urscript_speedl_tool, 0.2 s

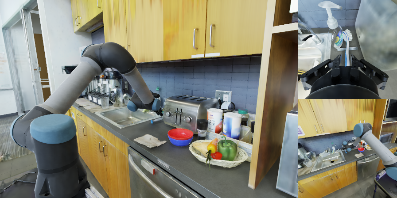R 75 350 1178, 54 77 35, 55 0 -84, 34. Camera 416, 0 19 98, 100 2 0

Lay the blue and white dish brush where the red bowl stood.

speedl(in_tool([-0.002, 0.001, 0.027, 0.00, 0.00, 0.00]), a=5)
rq_move(153)
